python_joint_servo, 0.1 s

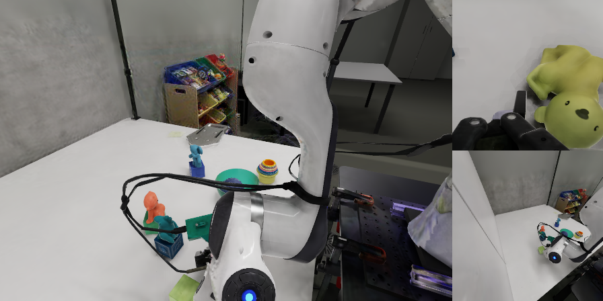R joints 9 50 20 -121 -91 119 -20, 479 112 36, 37 -63 -68, -82 -57 7, 73. Camera 318 479 571, 33 -80 -50, -93 -38 0
arm.servo_j([0.150, 0.869, 0.355, -2.118, -1.595, 2.079, -0.343])
arm.gripper.move(0.073)

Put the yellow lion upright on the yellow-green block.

arm.servo_j([0.151, 0.909, 0.344, -2.086, -1.606, 2.086, -0.356])
